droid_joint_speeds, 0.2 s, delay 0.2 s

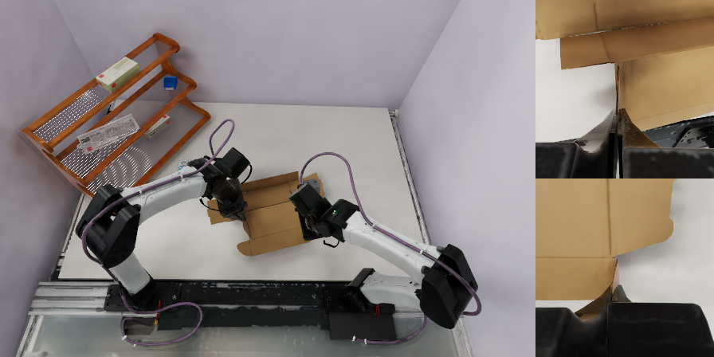R joints 45 67 43 -44 15 28, 180 -161 78, 44 8 -90, 24 -97 3, 1. L joints -41 95 67 -44 7 -58, 220 36 86, 13 -31 -94, 23 -91 33, 2. Camera -184 1 969, 52 -4 -85, 0 -100 5

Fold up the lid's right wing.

[-0.11, 0.26, 0.24, -0.21, -0.15, -0.06, 1.00, 0.00, 0.00, 0.00, 0.00, 0.00, 0.00, 1.00]
